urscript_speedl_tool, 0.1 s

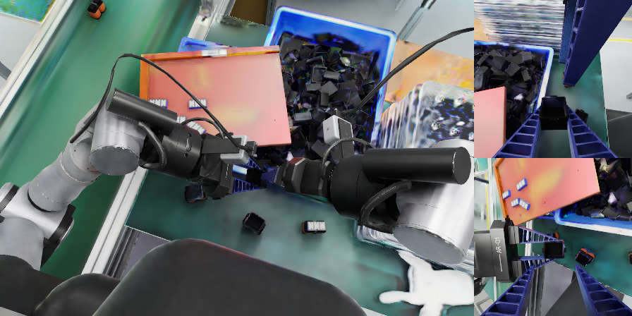R 75 564 147, -51 79 34, 81 57 -11, 61. L 39 617 165, 81 57 -11, -14 0 -99, 34. Camera 835, 0 95 32, 100 0 0

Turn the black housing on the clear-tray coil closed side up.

speedl(in_tool([0.013, -0.004, -0.004, 0.00, 0.00, 0.00]), a=5) # right
rq_move(102) # right
speedl(in_tool([0.000, 0.000, 0.000, 0.00, 0.00, 0.00]), a=5) # left
rq_move(204) # left
